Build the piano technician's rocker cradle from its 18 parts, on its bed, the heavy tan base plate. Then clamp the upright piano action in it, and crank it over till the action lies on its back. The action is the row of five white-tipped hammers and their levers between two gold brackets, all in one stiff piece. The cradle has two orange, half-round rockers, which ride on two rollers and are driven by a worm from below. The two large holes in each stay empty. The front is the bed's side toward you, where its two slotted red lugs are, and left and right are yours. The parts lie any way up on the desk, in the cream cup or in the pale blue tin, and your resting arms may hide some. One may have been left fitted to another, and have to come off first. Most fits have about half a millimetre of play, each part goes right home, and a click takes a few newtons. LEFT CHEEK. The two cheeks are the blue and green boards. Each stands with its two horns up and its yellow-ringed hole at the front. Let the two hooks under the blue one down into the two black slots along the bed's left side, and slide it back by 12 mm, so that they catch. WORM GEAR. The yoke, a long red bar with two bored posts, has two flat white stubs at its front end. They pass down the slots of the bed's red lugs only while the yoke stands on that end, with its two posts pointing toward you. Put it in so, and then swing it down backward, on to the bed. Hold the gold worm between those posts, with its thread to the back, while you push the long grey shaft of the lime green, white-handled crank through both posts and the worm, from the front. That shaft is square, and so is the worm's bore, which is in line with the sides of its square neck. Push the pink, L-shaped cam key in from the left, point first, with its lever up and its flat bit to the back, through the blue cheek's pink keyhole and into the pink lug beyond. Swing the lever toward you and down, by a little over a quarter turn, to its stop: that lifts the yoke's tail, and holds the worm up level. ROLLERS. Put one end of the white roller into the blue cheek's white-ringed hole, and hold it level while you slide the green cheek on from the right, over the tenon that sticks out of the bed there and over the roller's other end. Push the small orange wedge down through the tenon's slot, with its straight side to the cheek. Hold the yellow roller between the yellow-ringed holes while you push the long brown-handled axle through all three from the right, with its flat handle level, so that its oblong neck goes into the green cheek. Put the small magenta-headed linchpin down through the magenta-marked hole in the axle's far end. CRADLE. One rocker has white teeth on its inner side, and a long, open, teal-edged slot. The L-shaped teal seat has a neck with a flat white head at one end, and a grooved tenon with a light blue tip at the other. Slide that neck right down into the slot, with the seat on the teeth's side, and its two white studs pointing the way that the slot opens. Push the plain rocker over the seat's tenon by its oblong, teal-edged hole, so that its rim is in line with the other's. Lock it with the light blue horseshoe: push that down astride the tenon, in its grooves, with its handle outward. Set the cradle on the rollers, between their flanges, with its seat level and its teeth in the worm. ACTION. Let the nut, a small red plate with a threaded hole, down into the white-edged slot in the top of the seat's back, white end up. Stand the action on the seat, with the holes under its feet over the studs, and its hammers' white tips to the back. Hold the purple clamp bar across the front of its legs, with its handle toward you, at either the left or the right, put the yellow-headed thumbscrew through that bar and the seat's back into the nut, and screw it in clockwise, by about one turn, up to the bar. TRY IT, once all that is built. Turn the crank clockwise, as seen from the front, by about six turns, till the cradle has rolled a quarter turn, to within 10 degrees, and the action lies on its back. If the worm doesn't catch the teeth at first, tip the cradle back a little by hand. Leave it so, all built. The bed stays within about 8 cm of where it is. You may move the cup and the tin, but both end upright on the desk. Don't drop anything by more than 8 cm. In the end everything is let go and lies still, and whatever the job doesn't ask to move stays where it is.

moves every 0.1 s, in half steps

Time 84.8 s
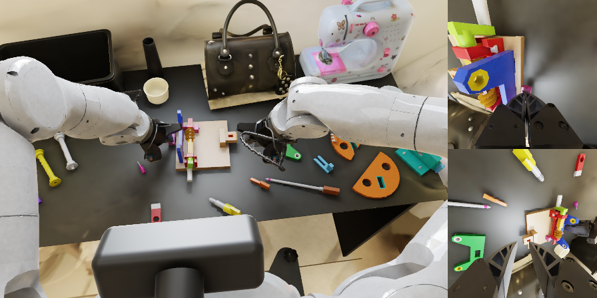C559 R520685365466591526407465503022e597590303 L464707380530588537407535492000e435581313

L494490500
L492480494
L485458487
L481444483
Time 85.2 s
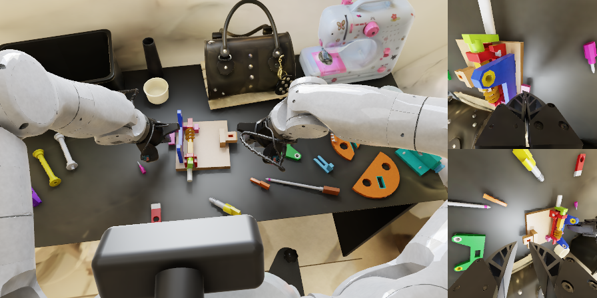C559 R520685365466591526407465503022e597590303 L463703378530588536406534492000e434577312

L483448489
L488462491
L494480496
L496492500
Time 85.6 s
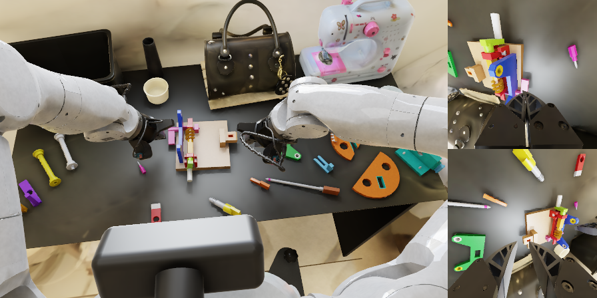C559 R520685365466591526407465503022e597590303 L461697376530588537406534493000e432571309

hold
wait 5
R510506501496514508506
R520512501491526514506
R540522502483552525510
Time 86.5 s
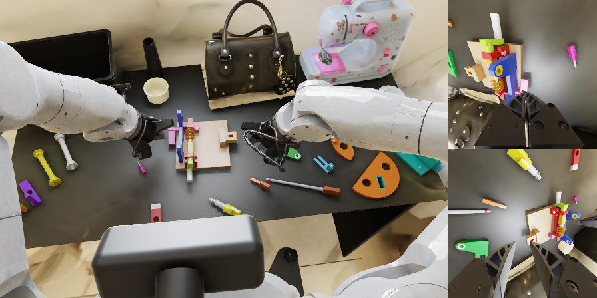C559 R522687364464589526411458518029e599593300 L460696376530588537406535492000e432571309

R556528507474572535507
R570536508468580540509
R572536510467582544506
R574536508463582544509
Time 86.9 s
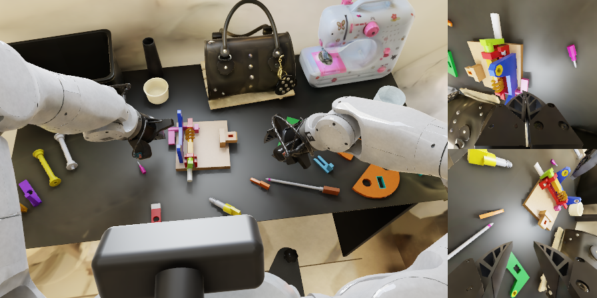C559 R535693365453583529453448572040e607599292 L460696376530588537406535492000e432571309

R574538508459580544507
R574536510457578544509
R578538510455578544506
R576536510455572544500
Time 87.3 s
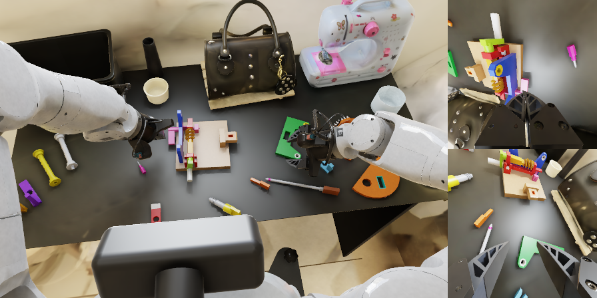C559 R548701366443576532517473595050e610605287 L460696376530588537406535492000e432571309

R572536508456566542500
R556528507468548530500
R538520506479532519500
R518508505489516509500
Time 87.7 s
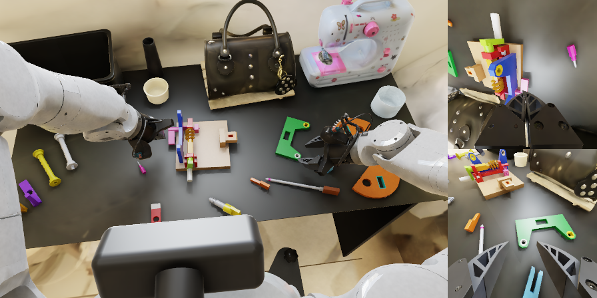C559 R558706367439571535549499587050e610608286 L460696376530588537406535492000e432571309

R506502504
hold
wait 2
R496504504
R490510507
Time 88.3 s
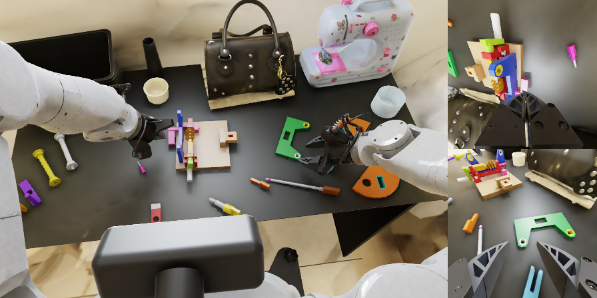C559 R558706368439571535550501587050e609609287 L460696376530588537406535492000e432571309

R481518513
R477524517
R479524513
R483520511
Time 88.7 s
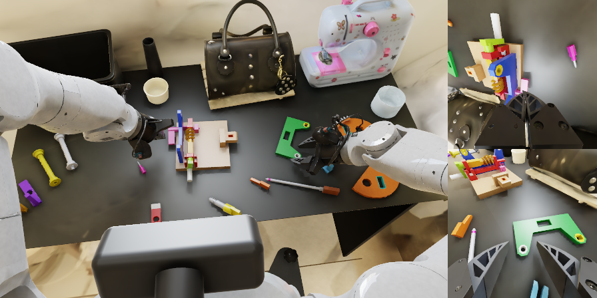C559 R553711370439571535550501587050e607611291 L460696376530588537406535492000e432571309

R487514509
R492508508
R496504506
R500502504
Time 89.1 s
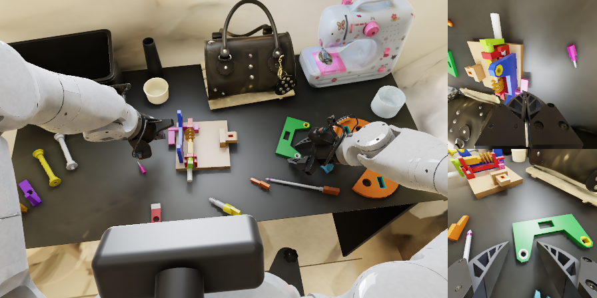C559 R552713371439571535550501587050e605612293 L460696376530588537406535492000e432571309

R500500502502500500460
R500500502502500500460
R502500502500500500464
R502500502500500498472
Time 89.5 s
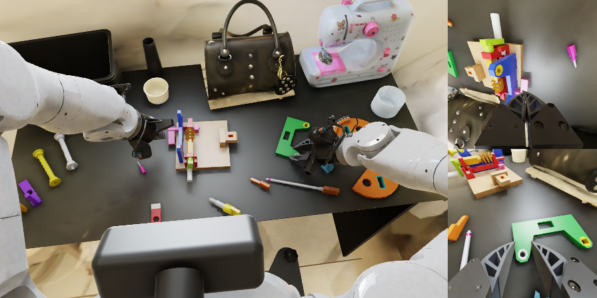C559 R552713371439571535550500587029e605612293 L460696376530588537406535492000e432571309

R500500502500500498472
R500500500500500500472
R500494500
R500490500
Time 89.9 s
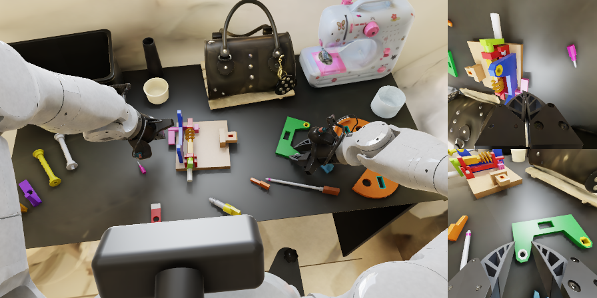C559 R552712371439571535550500587029e605612292 L460696376530588537406535492000e432571309

R500474500
R500464498
R498464500
R498472498
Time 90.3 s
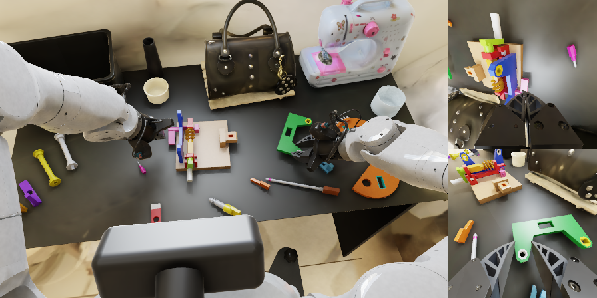C559 R552707371439571535550500587029e607609290 L460696376530588537406535492000e432571309

R498484500
R500492500
hold
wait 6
R498492504508490494490
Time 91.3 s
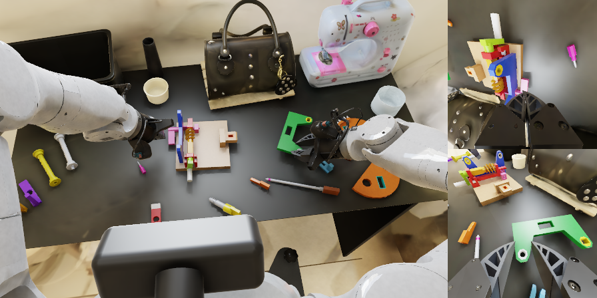C559 R552705371439571535549498587029e608608289 L460696376530588537406535492000e432571309

R498486508517480491490
R497476514531464484490
R499472516544450474490
R495470520552442471490
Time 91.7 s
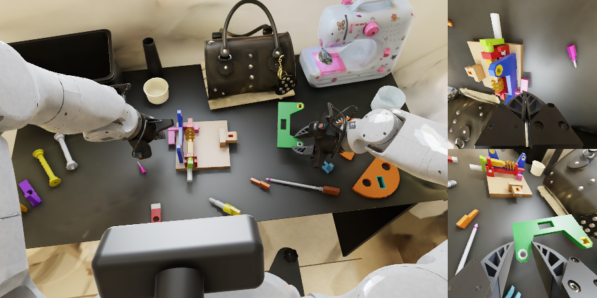C559 R551700374439571535517469593029e608607290 L460696376530588537406535492000e432571309

R495472522556438469490
R495478522554438469490
R493480522554438469490
R495484524556438469490
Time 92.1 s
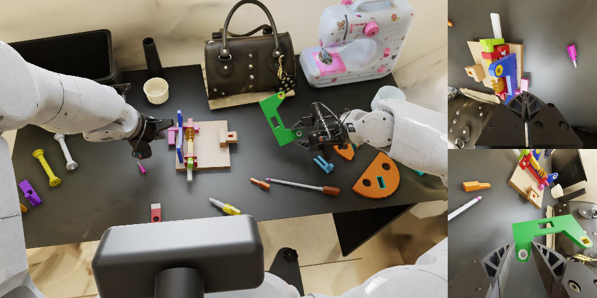C559 R550695378439571536465435568029e607605291 L460696376530588537406535492000e432571309

R497486524556438469490
R497490522554438469490
R495492522554438469490
R495494522556438469490
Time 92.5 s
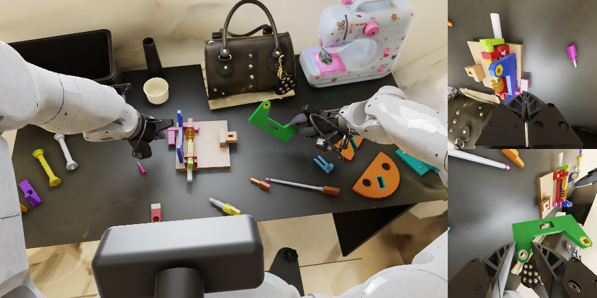C559 R550693383439570537428431512029e605605294 L460696376530588537406535492000e432571309

R495496522554438469490
R497502522554438467490
R495504524556438467490
R495510520552440469490
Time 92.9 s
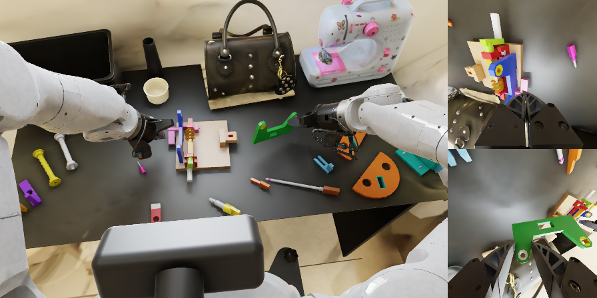C559 R549692388438569538423458451029e602604298 L460696376530588537406535492000e432571309

R497514518546444471490
R499514512533460478490
R500512508521476485490
R500508502508488492490
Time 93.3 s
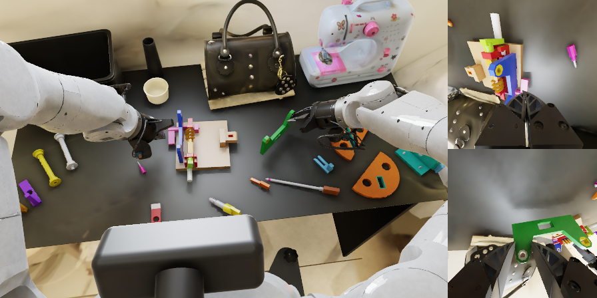C559 R548694391438569537435482426030e599605301 L460696376530588537406534492000e432571309

R500506498
R500504498
R500504498
R500504498
R500504498
hold
